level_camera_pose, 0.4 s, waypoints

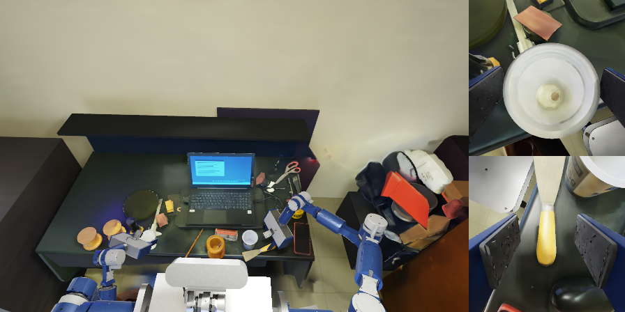R 172 1166 517, -26 96 -11, -38 0 92, 48. L -409 1153 533, 23 76 60, 93 1 -37, 85. Camera 1245, 1 73 68, 100 -1 0
R543792379474596489462500592048 L398788383523576560593501463085

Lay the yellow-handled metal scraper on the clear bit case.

R542800379473596489461500592047 L397782380523576560593501463084
